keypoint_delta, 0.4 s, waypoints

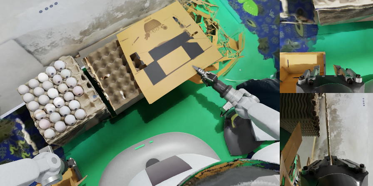R 249 1039 422, -76 -2 65, 0 -100 -3, 4. L -308 1124 -24, 1 100 -2, 87 0 49, 36. Camera 1245, 0 96 27, 100 0 0

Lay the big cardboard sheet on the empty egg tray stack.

R379511458505492506506501507 L500500500503500502496500498
